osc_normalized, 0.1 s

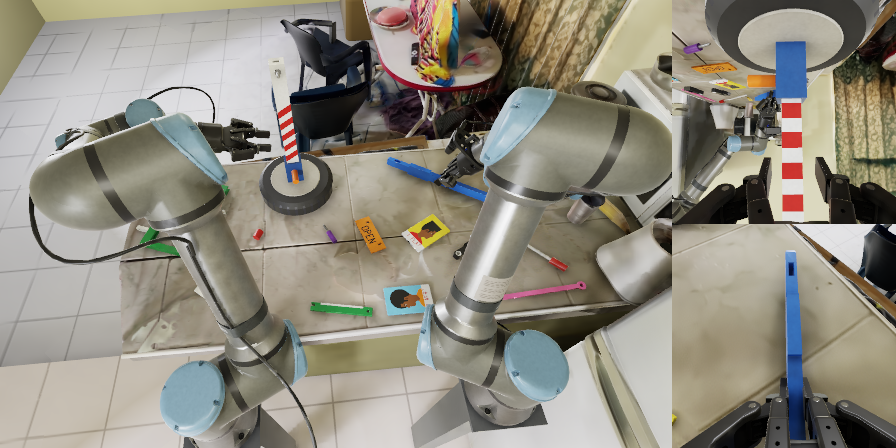R 603 -314 19, 27 42 -87, 84 -54 0, 15. L 624 185 214, 8 -96 -26, 100 9 0, 47. Camera -155 49 945, 56 -3 -83, -9 -100 -3

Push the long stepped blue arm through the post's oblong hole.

[-0.005, 0.004, 0.053, 0.000, 0.000, 0.000, 1.00, 0.000, 0.000, 0.000, 0.000, 0.000, 0.000, -0.07]
